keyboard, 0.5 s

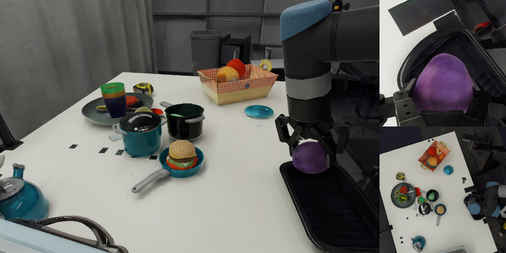R 258 320 435, 26 97 -1, 71 -20 -68, 59. Camera 403, -1 49 87, 100 1 0

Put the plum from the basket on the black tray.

> f11 w1 x40
